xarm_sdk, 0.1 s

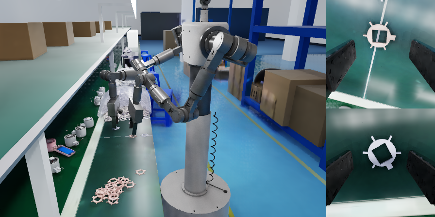R 538 -88 30, 0 -1 -100, 22 98 -1, 63. L 439 63 51, 14 -11 -98, -13 98 -13, 63. Base. Camera 540 1382 663, -20 -92 -34, -98 21 0
right.set_servo_cartesian([537.7, -87.9, 29.7, -179.5, 0.1, 167.6])
right.set_gripper_position(568)
left.set_servo_cartesian([438.5, 63.3, 51.2, -172.6, 7.2, -171.7])
left.set_gripper_position(570)
base.move(0.0, 0.0, 0.0)

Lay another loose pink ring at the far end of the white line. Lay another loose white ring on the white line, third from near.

right.set_servo_cartesian([537.7, -88.0, 29.6, -179.5, 0.1, 167.6])
right.set_gripper_position(573)
left.set_servo_cartesian([438.6, 80.5, 87.5, -172.2, 7.0, -171.3])
left.set_gripper_position(569)
